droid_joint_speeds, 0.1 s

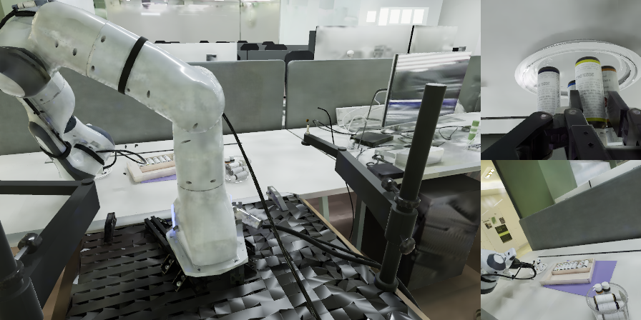R joints 80 61 -42 -122 12 200 54, 588 329 57, 72 0 -70, 3 100 3, 22. Camera -618 106 525, 88 -29 -38, -31 -95 0

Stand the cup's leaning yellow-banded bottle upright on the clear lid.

[0.00, 0.02, 0.01, 0.02, 0.02, -0.01, -0.01, 1.00]
